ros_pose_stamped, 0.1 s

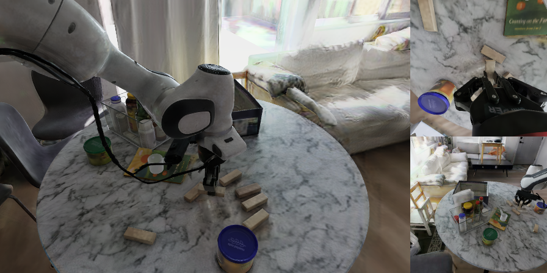R 645 -263 47, 0 1 -100, 92 39 0, 24. Camera 222 -531 569, 68 47 -57, 57 -82 0
pose: {position: {x: 0.6450, y: -0.2635, z: 0.0472}, orientation: {x: -0.554, y: -0.833, z: -0.003, w: 0.001}}
gripper: {position: 0.0235}

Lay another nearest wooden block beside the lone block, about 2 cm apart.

pose: {position: {x: 0.6409, y: -0.2630, z: 0.0554}, orientation: {x: -0.555, y: -0.832, z: -0.001, w: 0.004}}
gripper: {position: 0.0000}
